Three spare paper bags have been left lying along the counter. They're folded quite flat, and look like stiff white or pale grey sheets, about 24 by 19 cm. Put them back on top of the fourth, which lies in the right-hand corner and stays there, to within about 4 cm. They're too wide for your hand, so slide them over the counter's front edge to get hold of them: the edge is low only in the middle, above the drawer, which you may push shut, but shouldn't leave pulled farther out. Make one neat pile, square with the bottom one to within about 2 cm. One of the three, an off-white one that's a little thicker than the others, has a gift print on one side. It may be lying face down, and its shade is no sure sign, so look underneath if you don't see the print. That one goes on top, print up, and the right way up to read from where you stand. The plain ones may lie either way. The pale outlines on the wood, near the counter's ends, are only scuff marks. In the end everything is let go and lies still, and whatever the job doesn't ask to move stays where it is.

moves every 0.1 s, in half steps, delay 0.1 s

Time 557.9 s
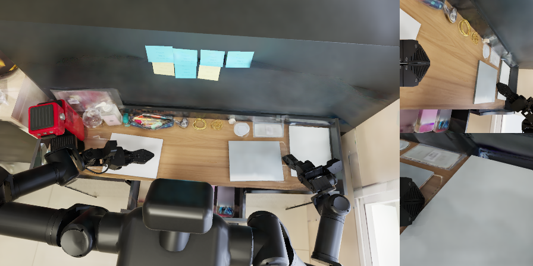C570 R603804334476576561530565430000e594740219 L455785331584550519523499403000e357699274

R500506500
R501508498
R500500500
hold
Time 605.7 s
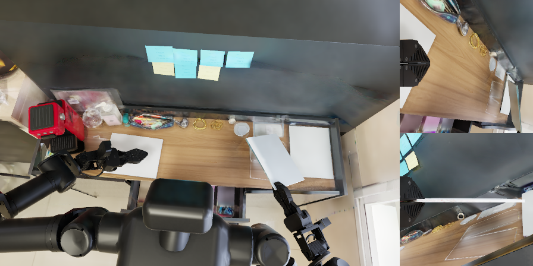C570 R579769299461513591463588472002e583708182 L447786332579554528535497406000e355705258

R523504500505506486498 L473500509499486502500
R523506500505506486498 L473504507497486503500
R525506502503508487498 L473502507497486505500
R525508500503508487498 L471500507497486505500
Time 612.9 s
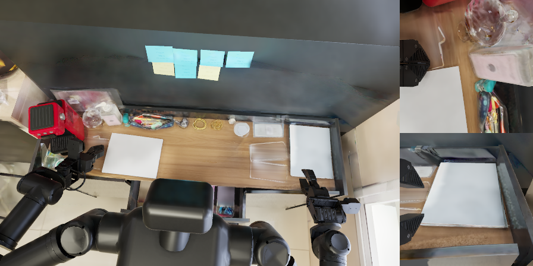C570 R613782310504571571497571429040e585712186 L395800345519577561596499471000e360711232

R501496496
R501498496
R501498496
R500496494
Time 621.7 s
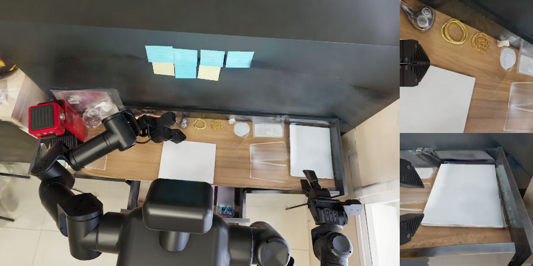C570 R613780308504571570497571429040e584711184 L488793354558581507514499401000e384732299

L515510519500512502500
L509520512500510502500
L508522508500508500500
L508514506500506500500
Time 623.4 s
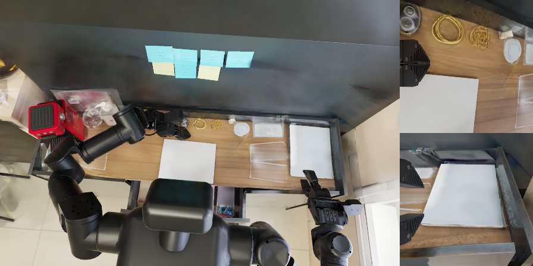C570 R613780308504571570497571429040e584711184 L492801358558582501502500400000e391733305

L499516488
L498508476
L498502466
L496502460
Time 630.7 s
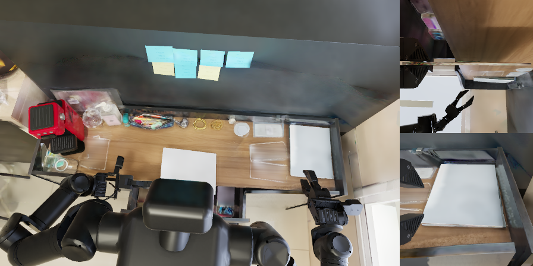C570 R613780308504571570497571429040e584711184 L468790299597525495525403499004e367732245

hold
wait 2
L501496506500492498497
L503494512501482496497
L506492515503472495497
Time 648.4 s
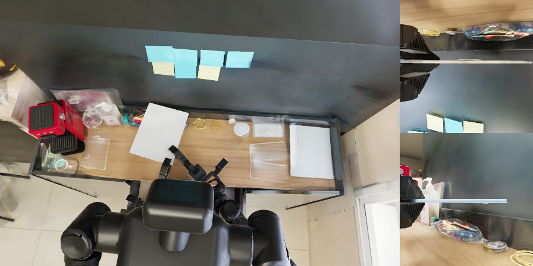C570 R475779338431501572501600500005e566756220 L473778325529499596499400499032e417740199

L465502443496502501500e431464488
L449498451494506501500e407460499
L458494465498508500500
L451494484496506501500
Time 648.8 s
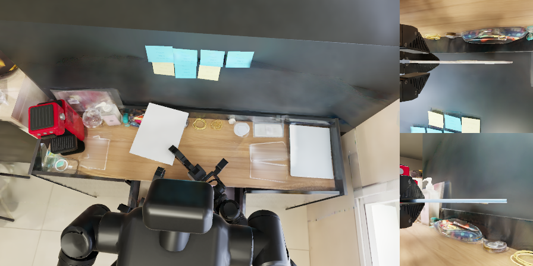C570 R475779338431501572501600500005e566756220 L465778315531501595500400501032e406733197

L437492497495508503500
L426490502495510503500
L455494501497508503500
L457492501499508502500
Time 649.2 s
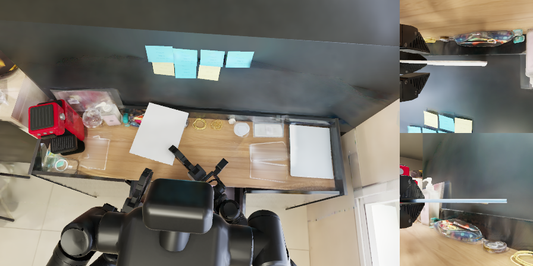C570 R475778338431501572501600500005e566756220 L452776314537505593502400505032e390724200

L442494500496510501500
L429490503495512505500
L457492502497508503500
L459492500497508503500
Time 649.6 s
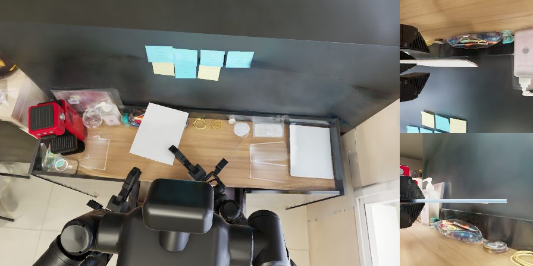C570 R475778338431501572501600500005e566756220 L441776315541508591503400507032e379716204

L448494499496508501500
L447494501497508505500
L459496500497508503500
L473496499
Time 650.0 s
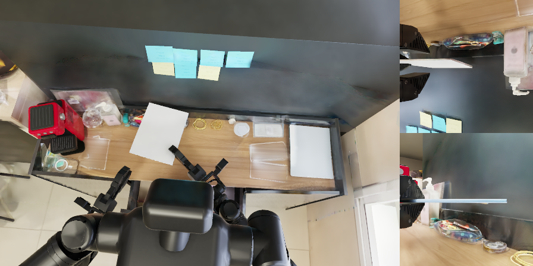C570 R475778338431501572501600500005e566756220 L432774315545511588504401510032e372708209

L477498500499504502500
L479500499
L481498499498504500500
L485500498
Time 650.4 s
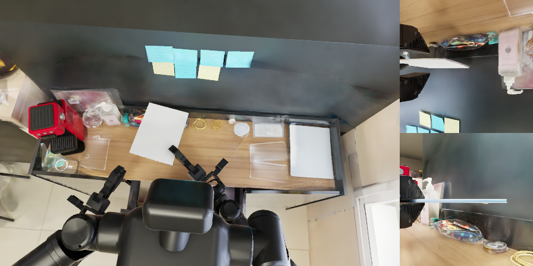C570 R475778338431501572501600500005e566756220 L426774315548512587505401511032e368703212

L485500500499504502500
L487500499
L487498499
L489500499498502499500
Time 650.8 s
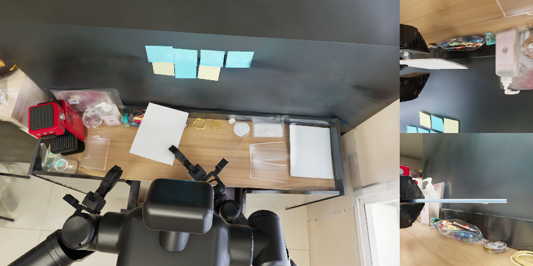C570 R475778338431501572501600500005e566756220 L424773316549513586506401511032e367700213

L494500500
hold
hold
hold
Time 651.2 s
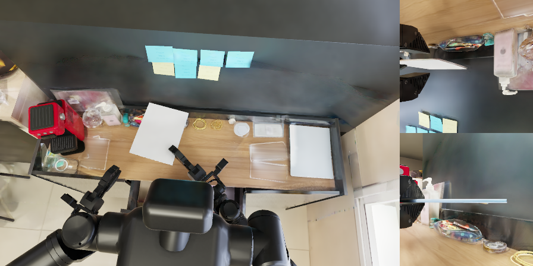C570 R475778338431501572501600500005e567756220 L422773316549513586506401512032e367699214

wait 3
R511494495
R521490493500498498496
R527490491497498497496
R527490491497498495496
R516492492
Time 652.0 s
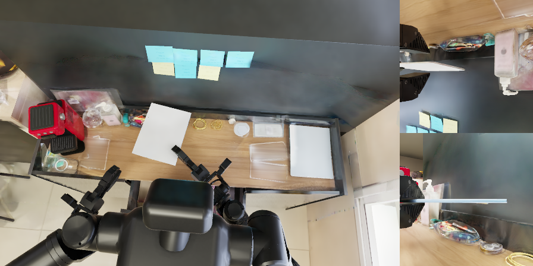C570 R478776337430502572502600499005e570754219 L423773315550513586506401512032e367699214

R518494491
R522492490498498499496
R526490489495498497496
R526488489497498495496
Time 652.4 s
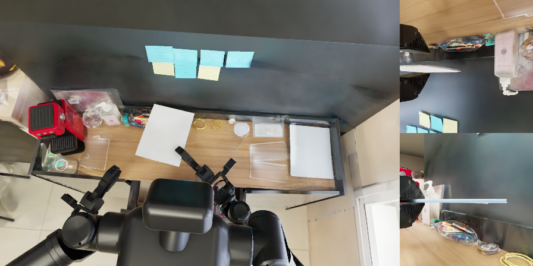C570 R482774335430504571503600498005e574752218 L423773315550513586506401512032e367699214

R524490490
R524490490497498497496
R526490489495498497496
R521492493
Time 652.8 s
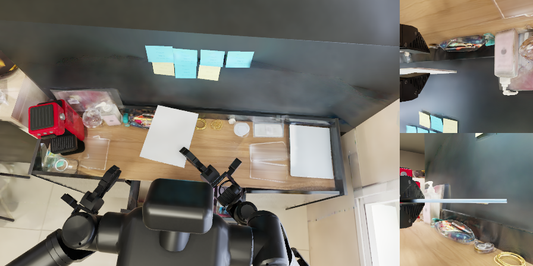C570 R487771334429507570505600496005e580749216 L423773315550513586506401512032e367699214

R520494491497498497496
R522490488497498497496
R526488489497498495496
R526490489497498495496
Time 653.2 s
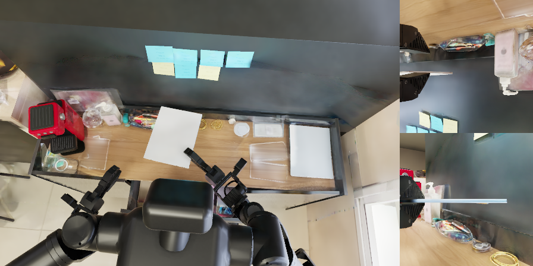C570 R492768332428509569507600494005e584745215 L423773315550513586506401512032e367699214

R526490489
R524490490497498497496
R524490490497496497496
R521492493
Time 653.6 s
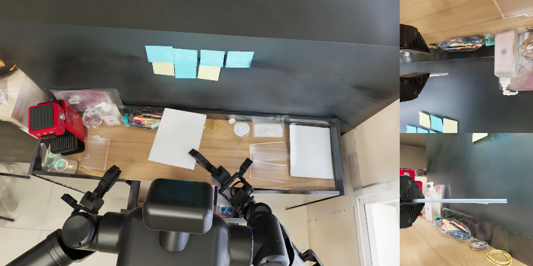C570 R496766330427512568509599493005e589741214 L423773315550513586506401512032e367699214

R521492493497498497496
R522490490
R524488490497498497496
R524490488497498495496
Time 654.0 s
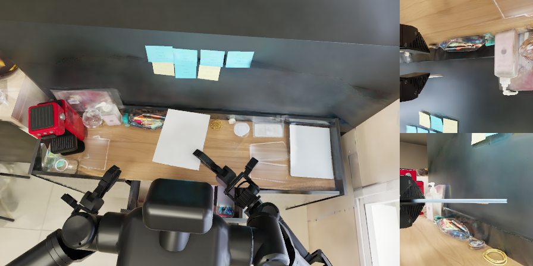C570 R501763329427514567511599491005e594736214 L423773315550513586506401512032e367699214

R522492490
R518494491497498497496
R516494492
R517494494
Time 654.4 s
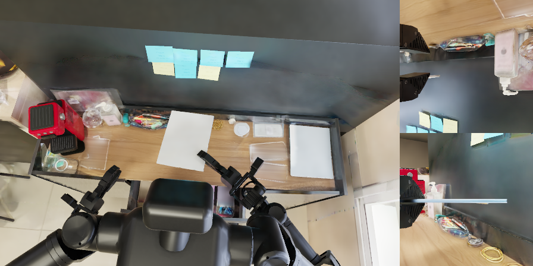C570 R505761327426516566513599490005e598732213 L423773315550513586506401512032e367699214

R515494494498498499496
R513496495
R511496495499500496496e502490491
R511496493e500492492
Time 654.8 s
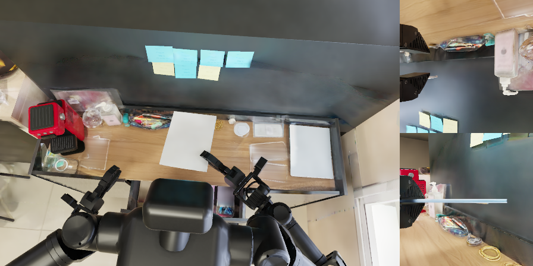C570 R508760326426518565514598489005e601728212 L423773315550513586506401512032e367699214

R509496496498500499496
R509498496
R507498496
R507498496
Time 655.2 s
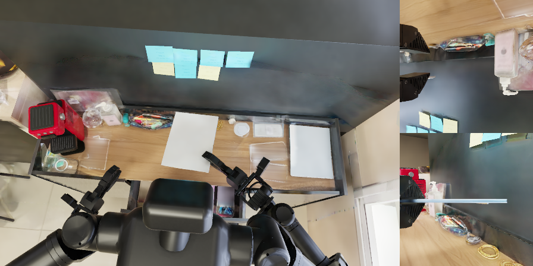C570 R509759325426519565515598488005e601726211 L423773315550513586506401512032e367699214

R505498497
R505498497500498498496
R505498497
R506500499
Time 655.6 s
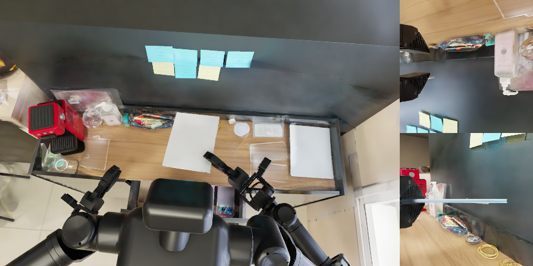C570 R511758325426519564515598488005e602725211 L423773315550513586506401512032e367699214

R505500497
R505500497
R503500497498500499496
R503498497
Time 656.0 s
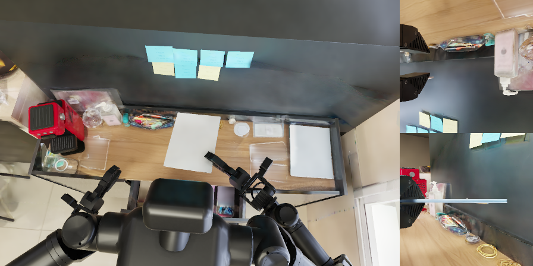C570 R511758324426520564516598488005e603724210 L423773315550513586506401512032e367699214

R504498499
R506500499
R505500497
R503500497
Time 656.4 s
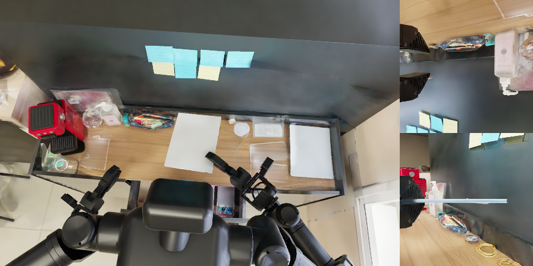C570 R512757324426520564516598488005e603723210 L423773315550513586506401512032e367699214

R503500497498498499496
R501500498515494484496
R502500500534490471496
R500500498556484453496
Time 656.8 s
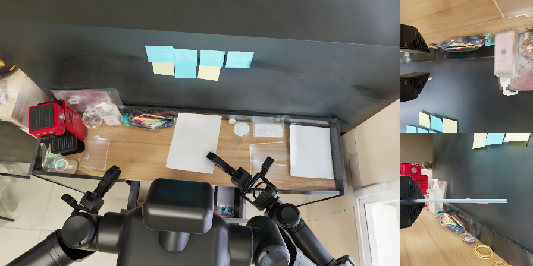C570 R513757324426521564524597496005e603722210 L423773315550513586506401512032e367699214

R502502500571480439496
R500500500577478435496
R500500500577480435496e484508484
R498500499575480436496e484508484
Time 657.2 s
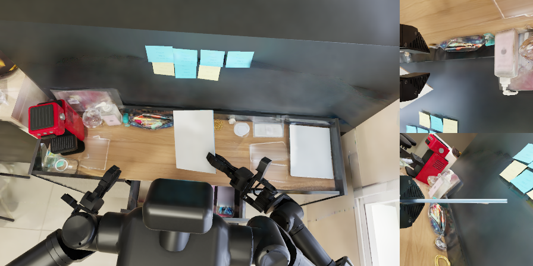C570 R513757324425521563559565548005e603722209 L423773315550513586506401512032e367699214

R500500498575480436496
R500502498577480435496
R500508498575478436496
R500508498575478436496
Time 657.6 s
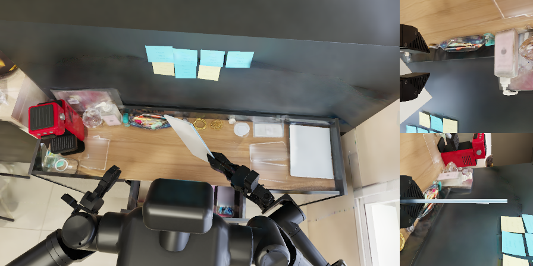C570 R513756324426520564562486577004e602723208 L423773315550513586506401512032e367699214

R502506500576478434496
R502506500576480434496
R505502503579478435496
R505502505579478435496e524488529
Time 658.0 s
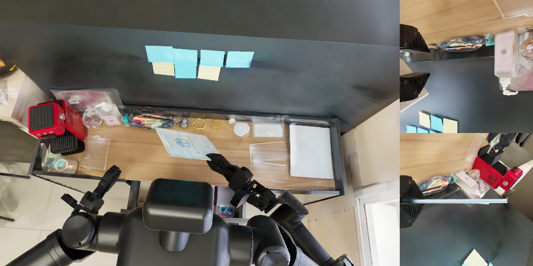C570 R512757323425520563532428561004e604722212 L423773315550513586506401512032e367699214

R506502507578480433496e520486524
R502498501561484448496
R500494500545486464496
R500496500522492482496
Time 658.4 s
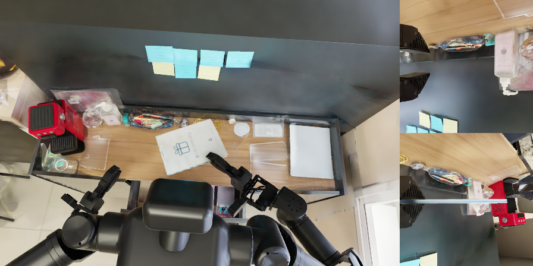C570 R513757324425521563486402515004e607721216 L423773315550513586506401512032e367699214

R500496502507498496496
hold
hold
hold
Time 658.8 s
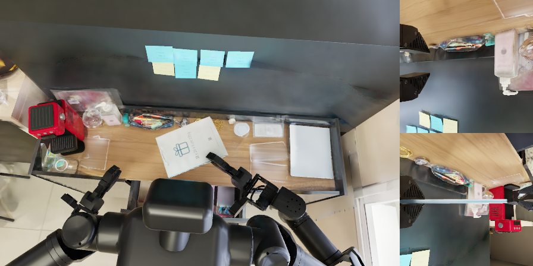C570 R513757324425520563484402512004e607720215 L423773315550513586506401512032e367699214

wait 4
R512502499498506499496
R524502498498510499496
R530500495498512499496
R528498495498512500496
R526498496498512500496
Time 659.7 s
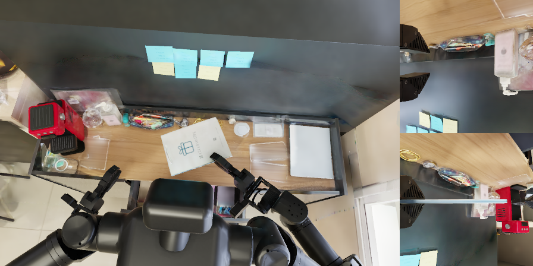C570 R517757324430521568484402514004e606719211 L423773315550513586506401512032e367699214

R528500497498512499496
R530500497498514499496
R532500496498514499496
R530500495498512499496
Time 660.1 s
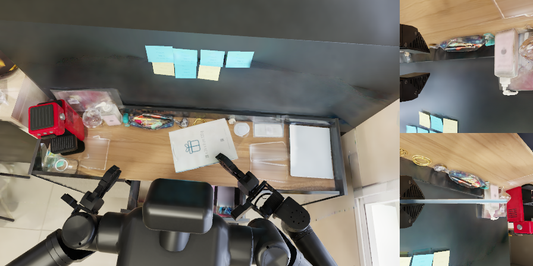C570 R523757323436523573485403517004e602716204 L423773315550513586506401512032e367699214

R530500495498512499496
R522498497498510500496
R522498497498510500496
R526498498500510498496
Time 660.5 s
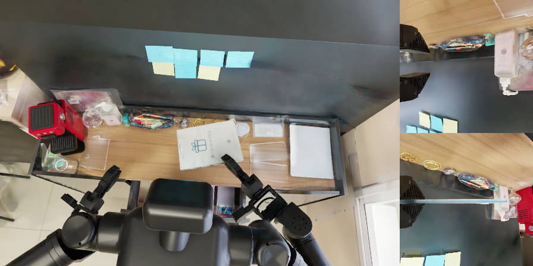C570 R529757323442524578486403520004e599714198 L423773315550513586506401512032e367699214

R530498497500512498496
R530498497498514500496
R530498495498514500496
R530498495498512499496
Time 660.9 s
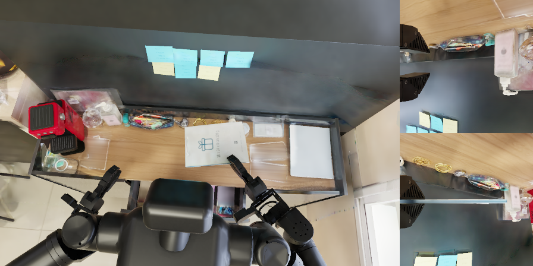C570 R534757322449525582487403522004e595712193 L423773315550513586506401512032e367699214

R522500497498508499496
R522500497498508499496
R526498498498512500496
R530498497498514500496
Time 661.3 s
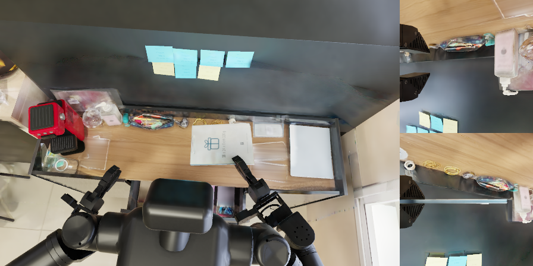C570 R540757321455526585488404524004e592710189 L423773315550513586506401512032e367699214

R530500495498512499496
R530498497498512499496
R530498497498514499496
R520498497498510500496
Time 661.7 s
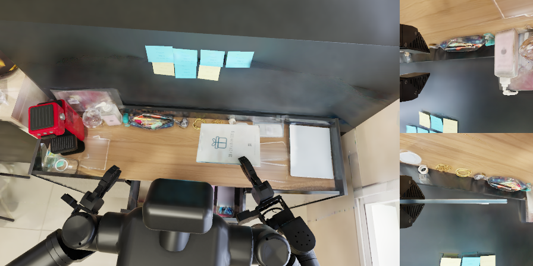C570 R546757321463528589490404526004e588708185 L423773315550513586506401512032e367699214

R519500495498508500496
R528500495498510499496
R532498496500512498496
R530498497498514499496
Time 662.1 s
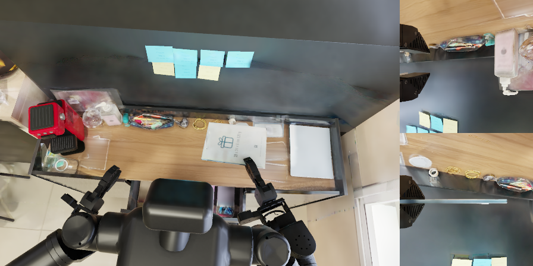C570 R551757320470529591491404528004e584706183 L423773315550513586506401512032e367699214

R530498497498514499496
R528498495498512500496
R520500497500508500496
R522498497500508498496
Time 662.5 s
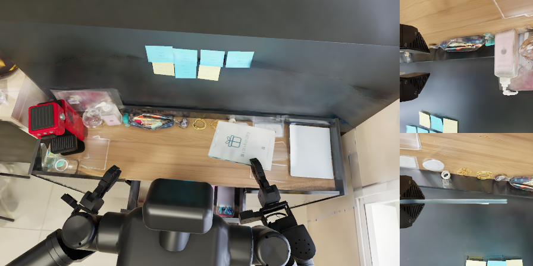C570 R557757319478530593494405529004e580705180 L423773315550513586506401512032e367699214

R528498497498512499496
R530498497498512499496
R528498495498512500496
R530498495498512500496
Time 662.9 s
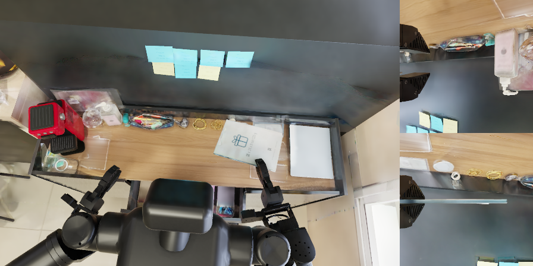C570 R562757319485531594495405531004e577704178 L423773315550513586506401512032e367699214

R530498497498512500496
R522500499498510499496
R522498499498510499496
R524496498498510500496
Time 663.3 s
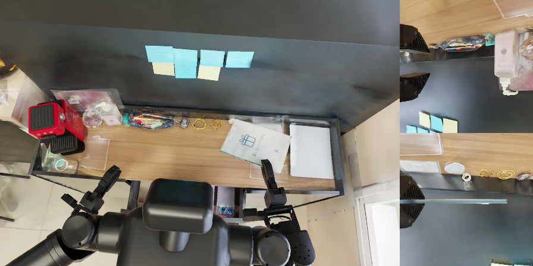C570 R567757318493532594497405532004e574703177 L423773315550513586506401512032e367699214

R530496497498510500496
R530496497496510501496e501486498
R530496497496512501496e504486499
R526496498498510499496
